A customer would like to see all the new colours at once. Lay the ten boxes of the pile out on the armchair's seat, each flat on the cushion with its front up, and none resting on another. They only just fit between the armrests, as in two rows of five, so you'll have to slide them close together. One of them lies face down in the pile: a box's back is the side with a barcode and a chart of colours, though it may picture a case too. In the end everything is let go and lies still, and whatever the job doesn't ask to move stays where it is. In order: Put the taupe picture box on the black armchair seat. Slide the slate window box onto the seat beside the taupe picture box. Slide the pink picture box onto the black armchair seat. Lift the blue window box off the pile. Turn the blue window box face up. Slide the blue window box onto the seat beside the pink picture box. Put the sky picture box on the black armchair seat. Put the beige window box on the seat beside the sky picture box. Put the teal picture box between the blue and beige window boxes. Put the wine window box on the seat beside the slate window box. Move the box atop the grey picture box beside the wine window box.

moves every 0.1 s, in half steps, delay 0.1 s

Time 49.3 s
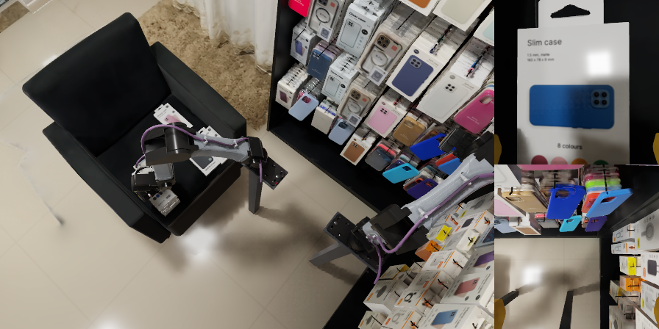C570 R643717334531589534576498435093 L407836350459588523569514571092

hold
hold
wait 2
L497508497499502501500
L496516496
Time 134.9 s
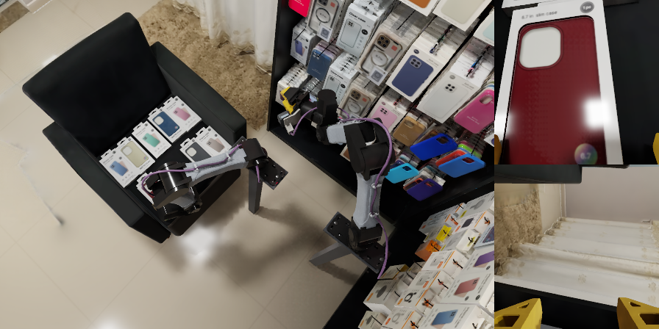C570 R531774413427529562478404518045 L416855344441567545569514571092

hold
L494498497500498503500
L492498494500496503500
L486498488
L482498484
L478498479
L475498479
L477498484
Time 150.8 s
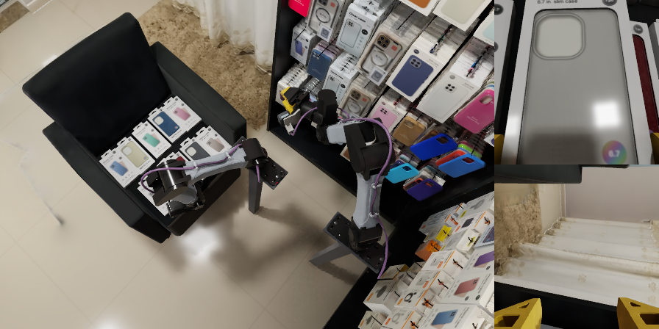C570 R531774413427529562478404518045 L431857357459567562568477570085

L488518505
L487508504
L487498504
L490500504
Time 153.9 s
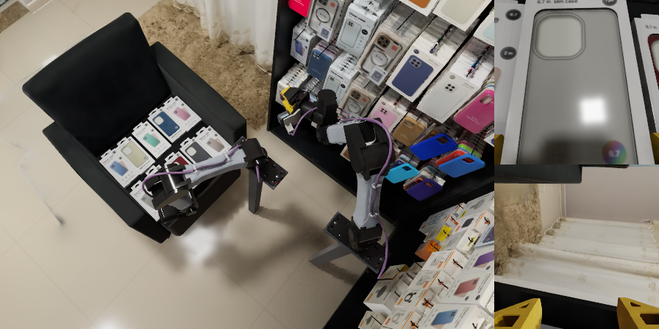C570 R531774413427529562478404518045 L420860350451566557569489571085

L509504495
L509504495
L510504496
L507502496
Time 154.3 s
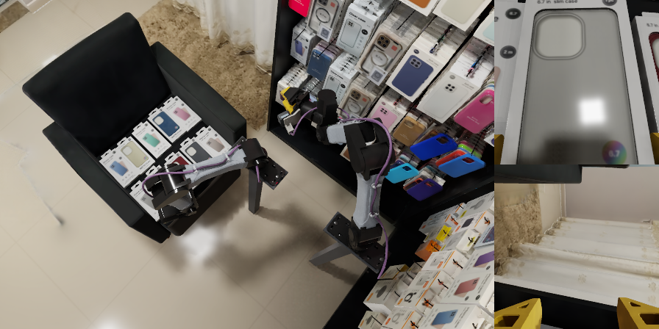C570 R531774413427529562478404518045 L420861350452566557569489571085

L506502497
L504502499
hold
hold
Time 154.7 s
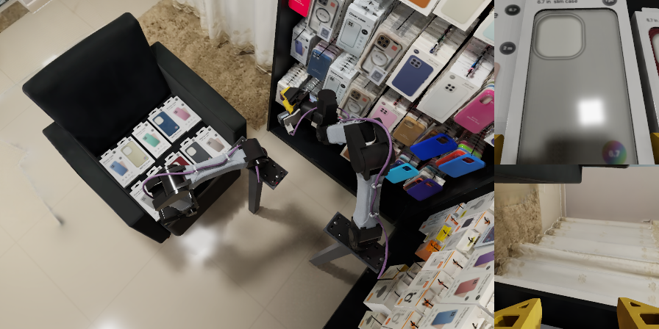C570 R531774413427529562478404518045 L420861349452567557570490571085

L503500500501498499514
L503500500501498499509
L489488497500500503507
L475476493497500506500
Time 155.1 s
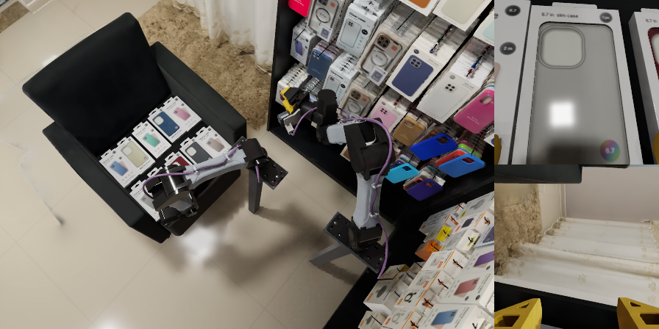C570 R531774413427529562478404518045 L421861349452566557570490571091

L485444498
L491412503499500501500
L498370515496500498500
L499348525493500498500
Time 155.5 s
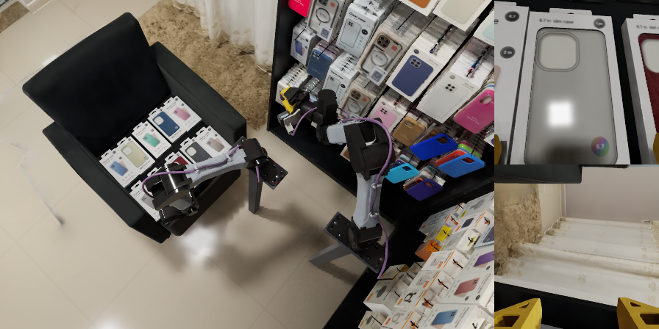C570 R531774413427529562478404518045 L422856349453567557570488571092

L495344535489498497500
L491348549485500495500
L492354556483498491500
L495358556482496489500
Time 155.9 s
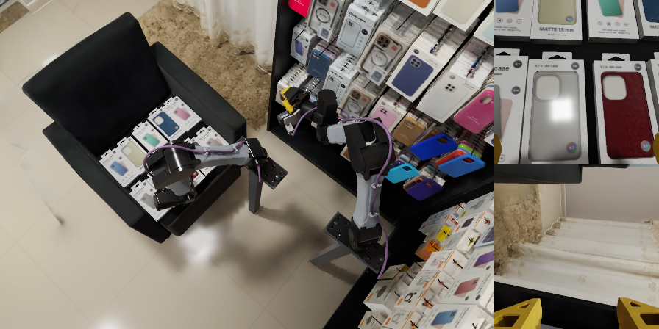C570 R531774413427529562478404518045 L423832355455571555571491570092

L501362554482492487500
L508364553482490487500
L517368553482490484500
L522370553482490481500
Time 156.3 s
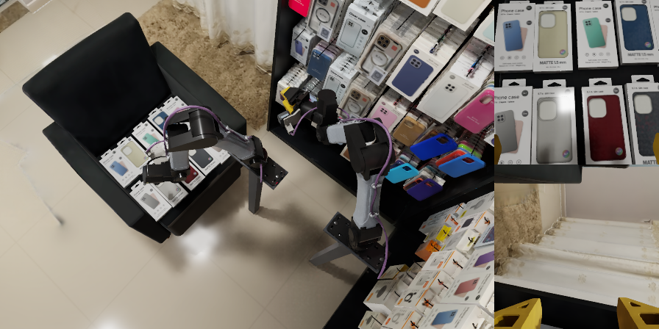C570 R531775413427529562478404518045 L420809365457576549572497569092

L526374552481490480500
L521372549481490480500
L511380541482488487500
L509392533483488488500
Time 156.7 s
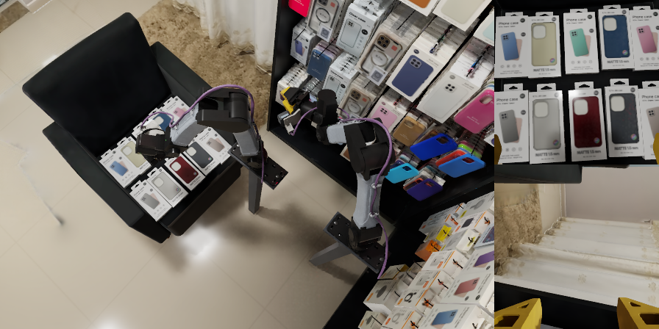C570 R531775413427529562478404518045 L422789375463583542573498568092

L515416522486488488500
L512430516489490491500
L507448507492490497500
L501458504494492503500
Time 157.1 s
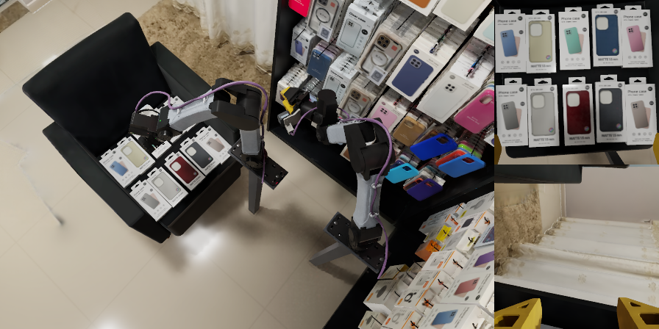C570 R531775413427529562478404518045 L424779379469588537572496570092

L496464501496494507500
L489462502497494511500
L484460504500496514500
L480458505498496515500
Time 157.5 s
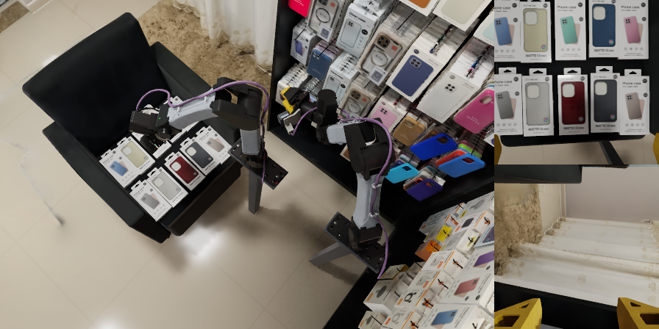C570 R531775413427529562478404518045 L426779379472590534570495571092

L481462504500498514500
L486476502500498511500
L494492500
hold
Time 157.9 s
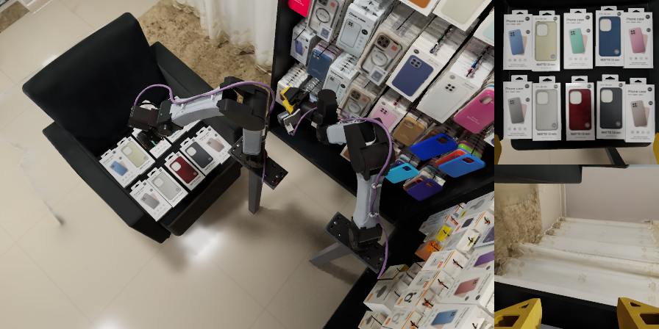C570 R531775413427529562478404518045 L424774379466588534570499572092

L499504501
L499504501
L499504501
hold
L500504500
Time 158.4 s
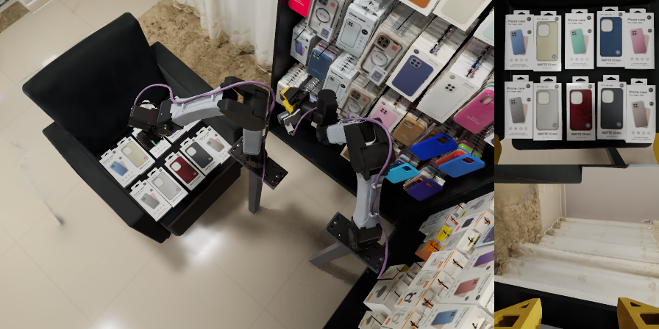C570 R531775413427529562478404518045 L424774379466588533569500572092

L501504501
L503506500
L506506500
L506506500
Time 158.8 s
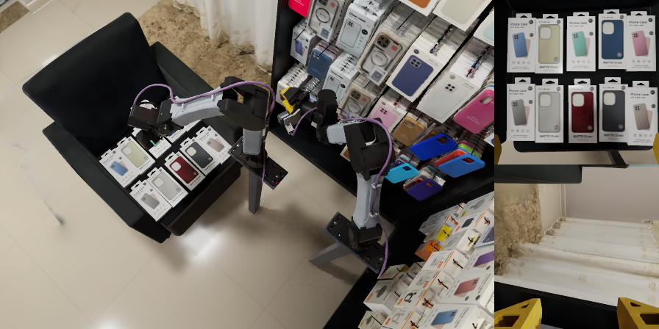C570 R531775413427529562478404518045 L423774380465587533569501572092

L506506500
hold
hold
hold
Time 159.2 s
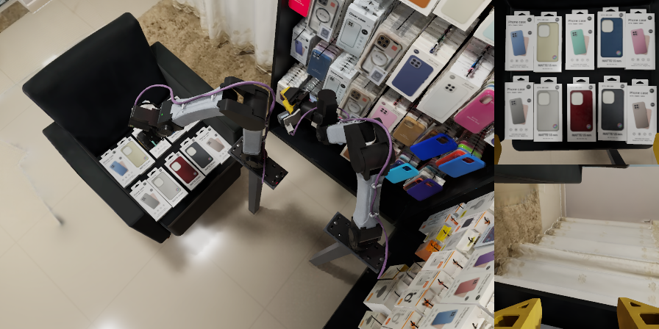C570 R531775413427529562478404518045 L424774380465588533569500572092

hold
hold
hold
hold
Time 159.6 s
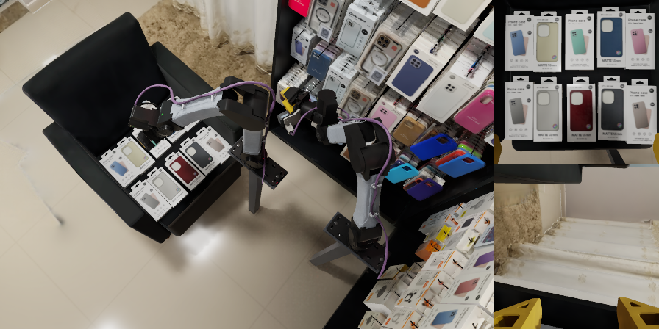C570 R531775413427529562478404518045 L424775380465588533569500572092

hold
hold
hold
hold
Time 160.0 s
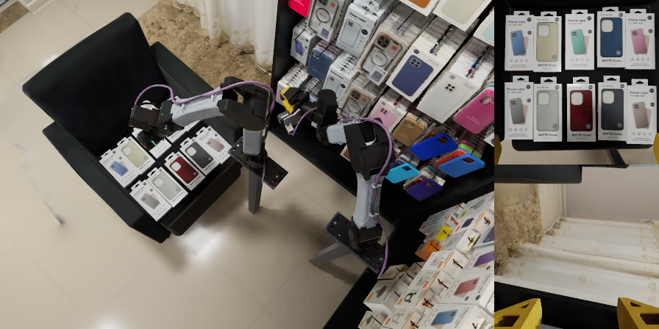C570 R531775413427529562478404518045 L424775380465588533569500572092

hold
hold
hold
hold
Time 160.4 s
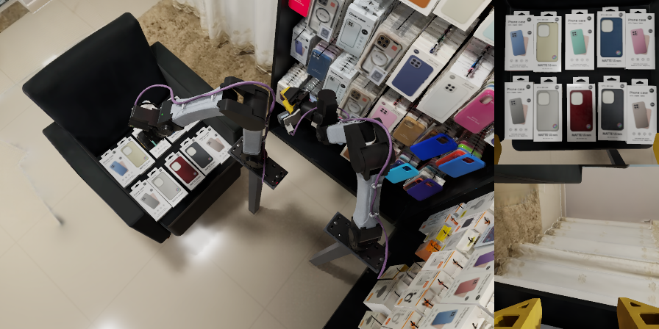C570 R531775413427529562478404518045 L424775380465588533569500572092

done
